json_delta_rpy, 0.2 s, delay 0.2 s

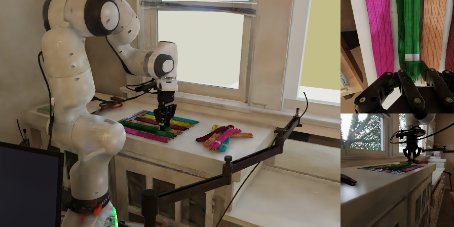R 427 -122 35, -2 2 -100, 95 -32 -3, 30. Camera -790 -459 513, 92 24 -32, 25 -97 1

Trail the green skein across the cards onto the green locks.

{"arm": {"position": {"x": -1.6, "y": -5.6, "z": -1.8}, "grip": 0.00}}
